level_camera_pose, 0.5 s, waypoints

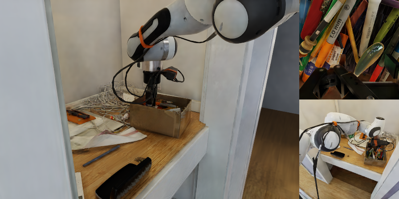R 10 332 841, -1 100 0, -21 -1 -98, 66. Camera 413, 0 33 94, 100 0 0
R502583460499600500479499402066

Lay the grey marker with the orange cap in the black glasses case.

R506571461500599511464510407066
